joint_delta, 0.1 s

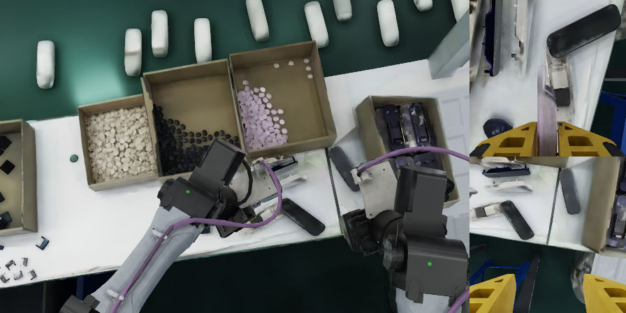R joints -15 67 74 -76 -8 -24, 233 -271 227, 36 4 -93, 16 -99 2, 45. L joints -39 112 83 -44 20 30, 298 -87 82, 0 -45 -89, -95 -28 14, 9. Camera 149 -44 1107, 23 -4 -97, -15 -99 0

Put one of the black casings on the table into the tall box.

R541506465537507490499 L558419420548550471491
